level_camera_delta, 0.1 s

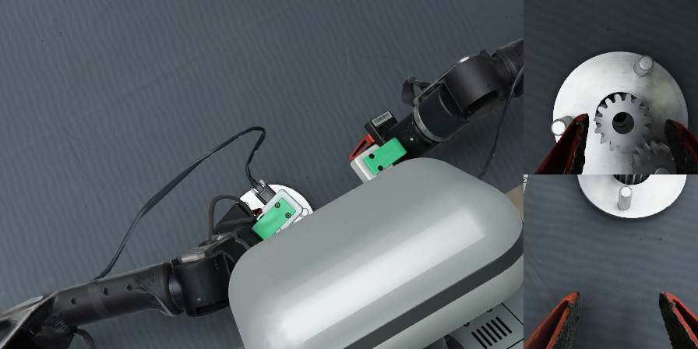R 163 961 157, -46 82 -32, -57 0 82, 55. L 14 968 70, 35 87 35, 71 -1 -70, 54. Camera 1031, 0 99 16, 100 0 0

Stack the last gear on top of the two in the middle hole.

R500500500500500500501 L496490479501500501501
